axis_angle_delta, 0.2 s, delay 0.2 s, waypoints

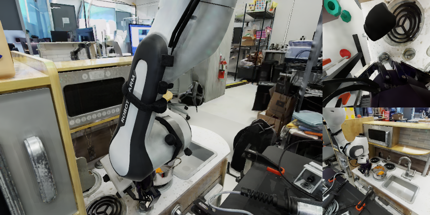R 545 136 22, 1 1 -100, 99 -13 1, 34. Camera 206 381 489, 68 -64 -35, -68 -73 0

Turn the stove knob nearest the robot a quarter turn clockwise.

position: -0.1 -0.2 -0.1; rotation: -0.22 0.27 -0.94 2.9; gripper: 0.0
